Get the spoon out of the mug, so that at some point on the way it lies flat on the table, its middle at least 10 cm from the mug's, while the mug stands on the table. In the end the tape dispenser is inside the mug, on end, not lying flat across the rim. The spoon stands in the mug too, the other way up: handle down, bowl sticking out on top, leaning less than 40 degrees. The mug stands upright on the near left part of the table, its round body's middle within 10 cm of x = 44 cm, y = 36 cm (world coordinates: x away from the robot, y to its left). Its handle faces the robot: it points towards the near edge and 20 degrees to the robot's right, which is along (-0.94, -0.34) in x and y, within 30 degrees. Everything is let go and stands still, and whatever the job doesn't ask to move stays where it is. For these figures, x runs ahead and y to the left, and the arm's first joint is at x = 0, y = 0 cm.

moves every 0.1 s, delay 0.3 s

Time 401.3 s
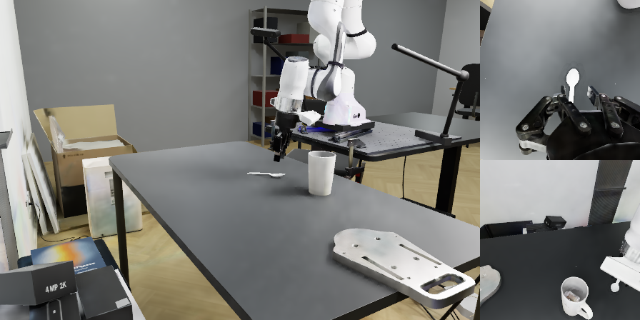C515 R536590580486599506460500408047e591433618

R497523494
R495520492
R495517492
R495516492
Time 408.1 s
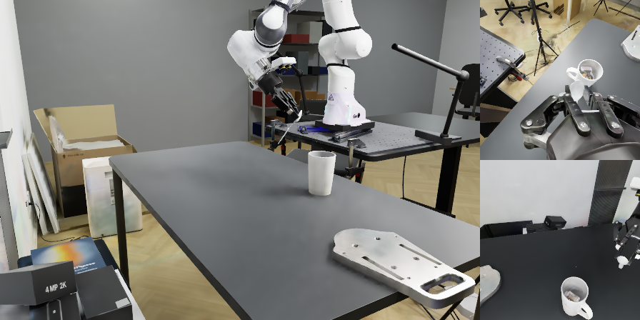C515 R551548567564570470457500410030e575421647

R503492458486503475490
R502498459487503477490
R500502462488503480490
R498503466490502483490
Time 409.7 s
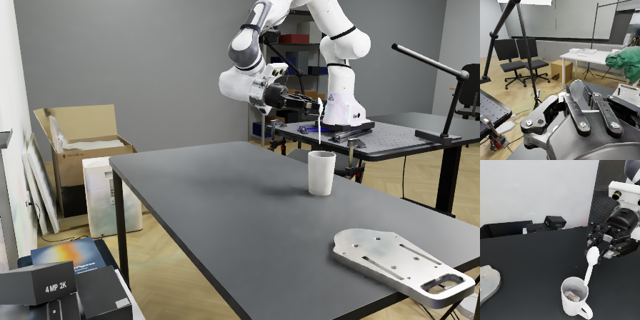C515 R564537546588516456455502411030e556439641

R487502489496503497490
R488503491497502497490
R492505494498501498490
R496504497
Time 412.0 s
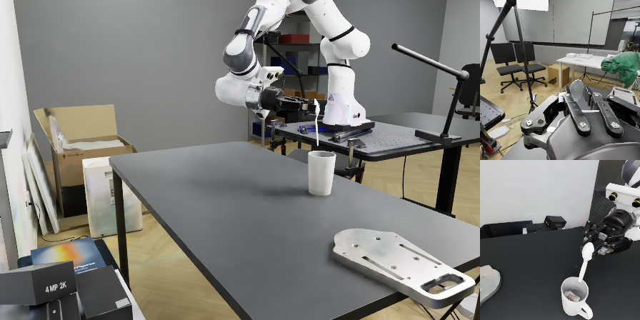C515 R561538543588512454453500412030e552443641

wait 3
R499516499
R499531499
R499530498
R500539497
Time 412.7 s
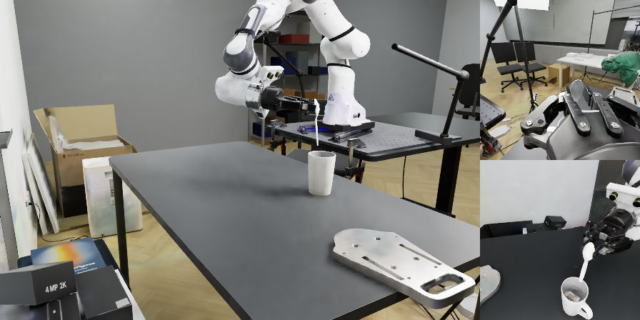C515 R561538544588513454454500411030e553443641

R499546495
R497538494497500499490
R495539492496500499490
R494537491496500499490
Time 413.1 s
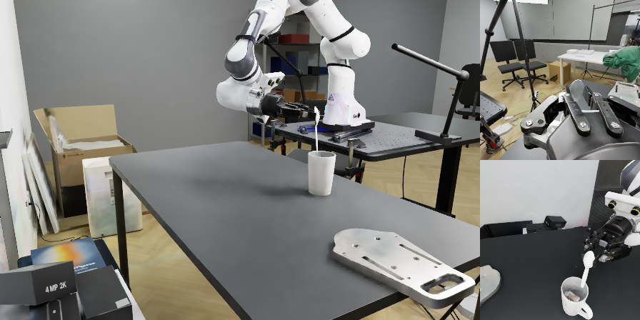C515 R562545545588515454453502412030e551446639

R493536491496500500490
R493528491496500500490
R494526492496500500490
R494524492497500500490
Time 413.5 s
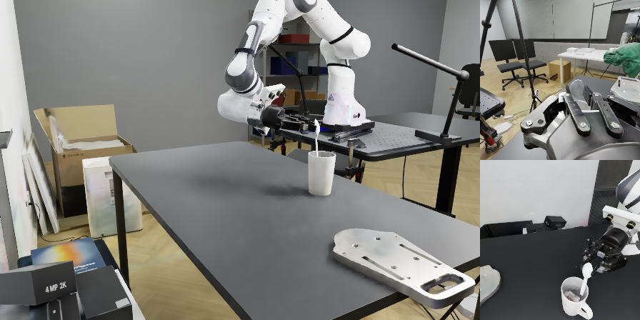C515 R562555546588514454453503412030e549452638

R494523492497500500490
R495521492497500500490
R495520492496500500490
R496520492496499500490
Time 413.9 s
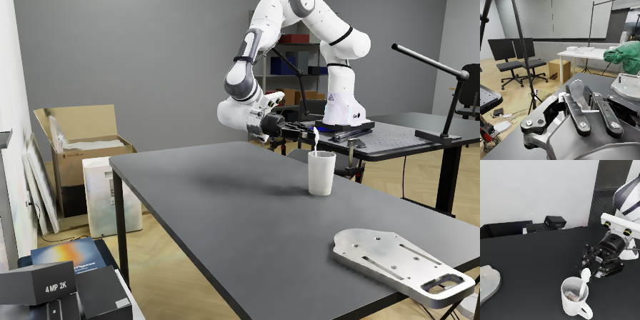C515 R562561545587514454453503412030e547456636

R496520493496499500490
R496520493496500500490
R496517493496500500490
R496514493496500500490
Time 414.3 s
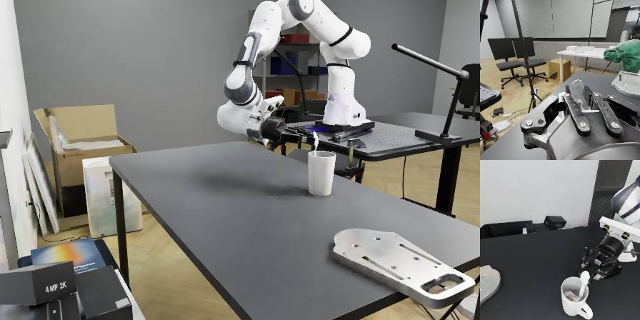C515 R562564545588514454453503412030e546459635

R495511493497500500490
R495509493497500500490
R496509493497500500490
R496509494497500500490
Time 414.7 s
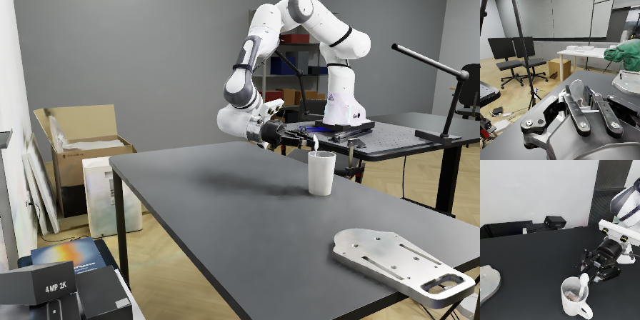C515 R562566545588514454453503412030e546461635

R497508494
R498506496
R499503497
hold
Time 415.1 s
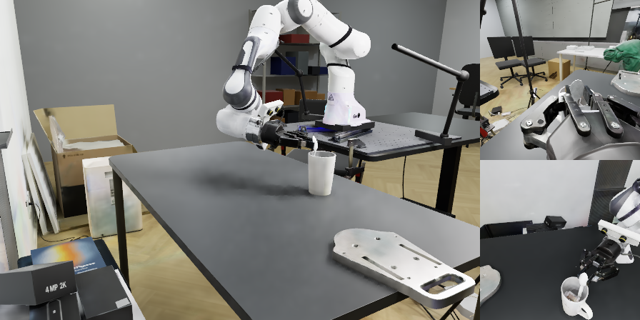C515 R561567544588514454453502412030e545462635

R501496500
R501494500
R502494501
R501495502
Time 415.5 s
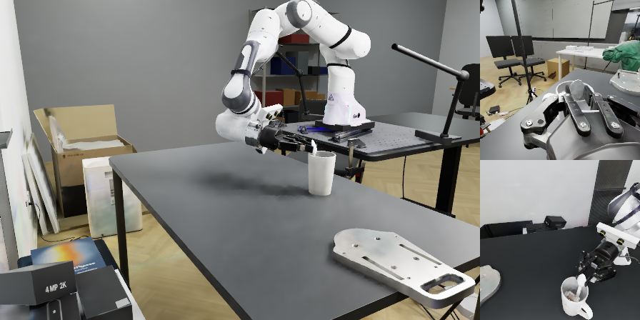C515 R560570543587513453453500412030e545465634

R501496502
R501496502
R501496502
R501496502
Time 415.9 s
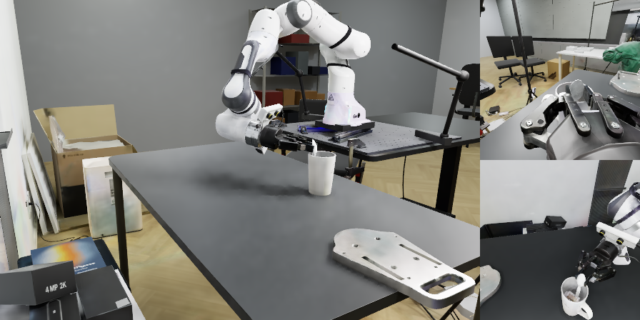C515 R561569543588513453453500412030e545466634

R500497502
R500497502
R501498502
hold
R501500502
R501501502
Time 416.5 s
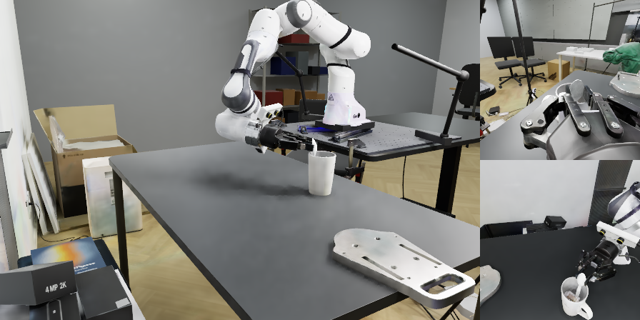C515 R561569543588512454453500412030e544465634

hold
hold
hold
hold
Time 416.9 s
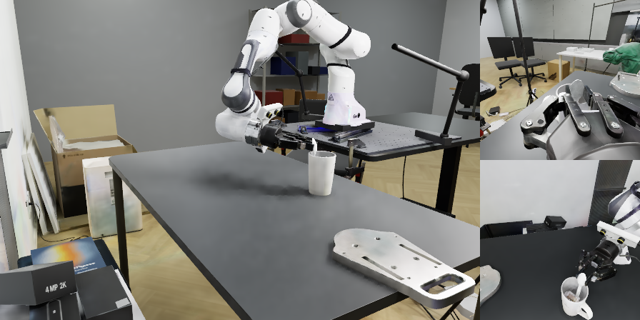C515 R561568544588512454453500412030e544465634

hold
hold
R500501499500500500540
R500501499500500500540
R500501499500500500540
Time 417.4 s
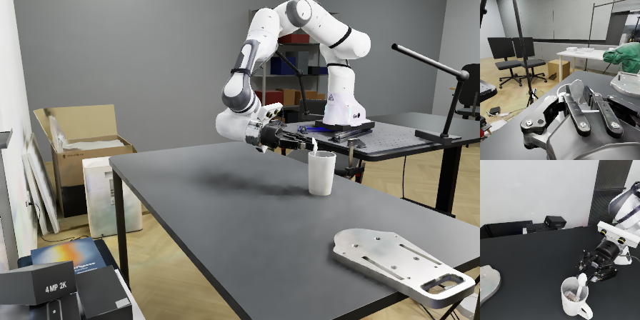C515 R561568544588512454453500412030e544465635

R500501499500500500531
R500501499500500500518
R500501499500500500506
hold
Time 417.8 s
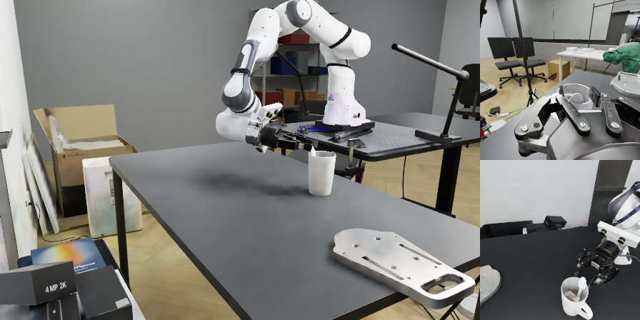C515 R561568544588512454453500412058e544465635

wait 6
R491495504501500501500
R482488509
R474480513504500507500
R470474515507500513500
R472471515510500518500
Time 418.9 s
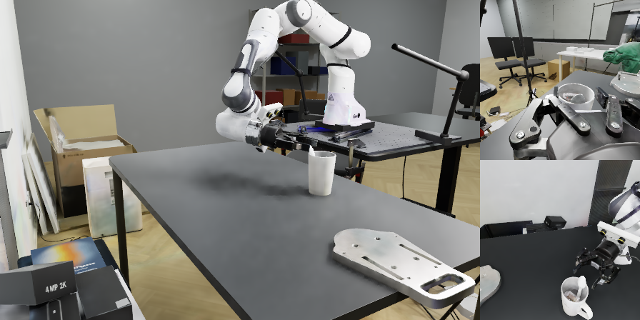C515 R561568544588512454453500412071e545464635

R479471514512500522500
R486473515513500523500
R490475515514499523500
R491477516514499523500
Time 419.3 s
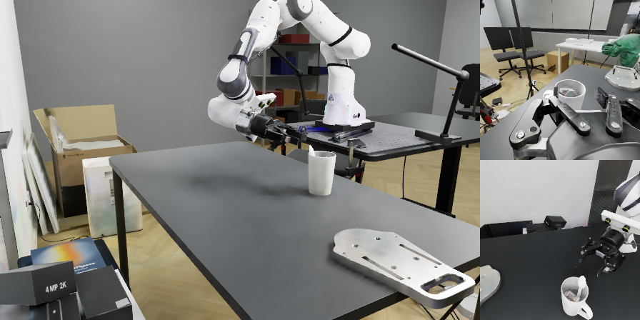C515 R550562547584528454452500412071e548454638

R490478516513499523500
R489478516513500522500
R488478516512500522500
R492483513509501515500
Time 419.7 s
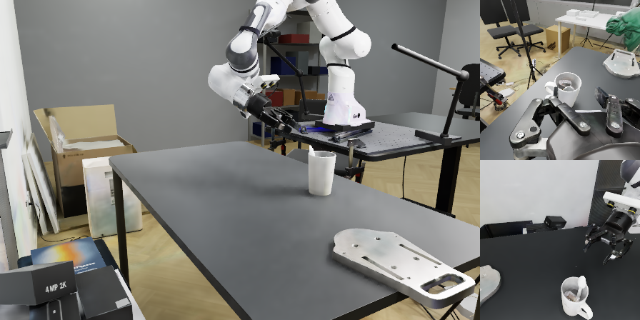C515 R546556549577549459453500412071e556440639

R497489509505501509500
R500495507503501504500
R499500506
R499501505
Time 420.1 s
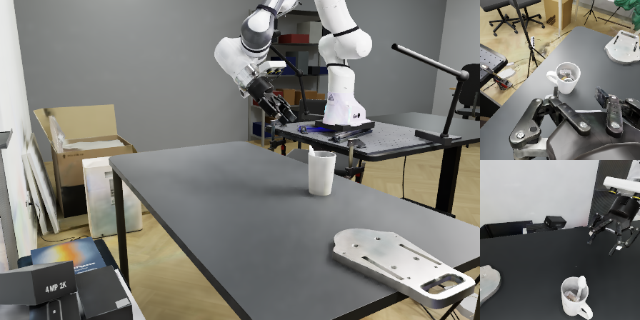C515 R543550552565568465453500412071e566430640

R499500503
R499499501
R500497500
R501496499
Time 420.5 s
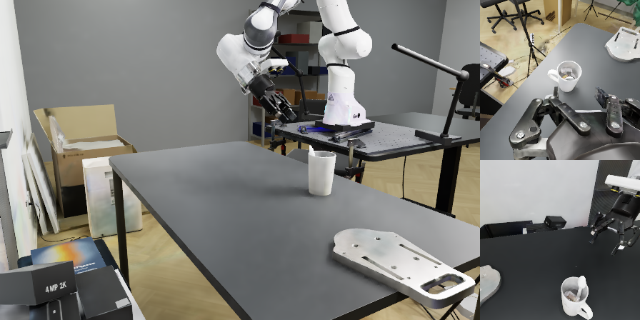C515 R543550553563569466453500412071e568428641

R501496499
R500497500
hold
hold
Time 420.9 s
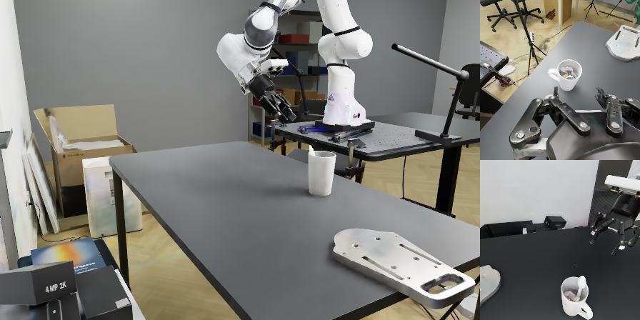C515 R542550553563570467453500412071e568428640

hold
hold
hold
hold
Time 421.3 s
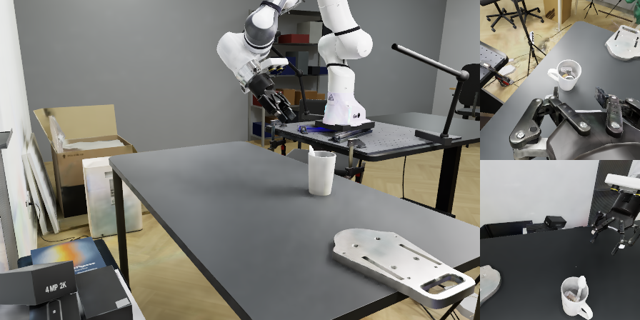C515 R542550553563570466453500412071e569428640

hold
hold
hold
hold
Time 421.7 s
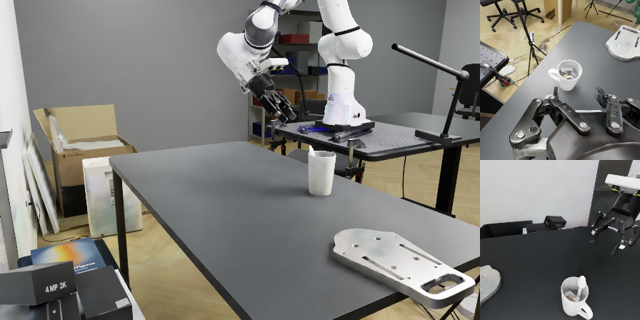C515 R543550553563570467453501412071e569428640

hold
hold
hold
hold
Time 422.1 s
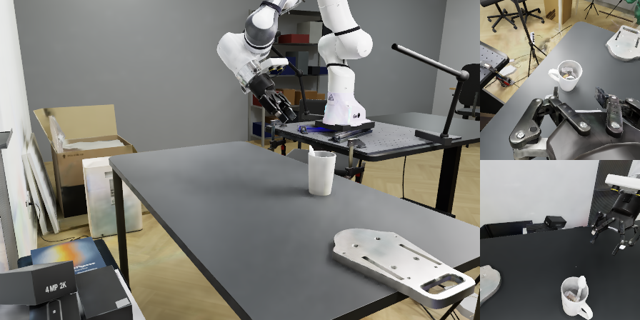C515 R543550553563570467453501412071e569428640

hold
hold
hold
hold
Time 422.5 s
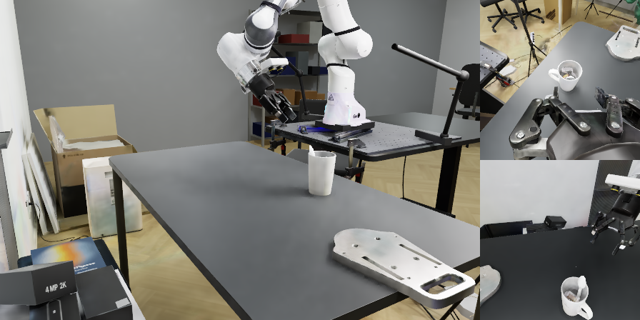C515 R543550553563570467453501412071e569428640

done
